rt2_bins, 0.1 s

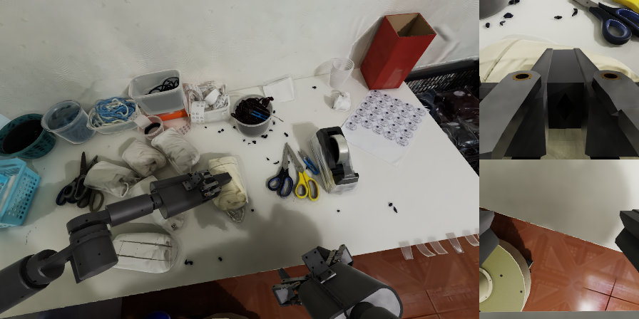R 448 -227 154, 32 20 -93, 52 -85 0, 76. L 659 -32 81, 54 -64 -55, -76 -65 -1, 0. Camera 415 -149 651, 47 12 -87, 9 -99 -9

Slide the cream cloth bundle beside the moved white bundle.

0 128 128 128 128 128 128 1 123 130 128 130 127 123 255
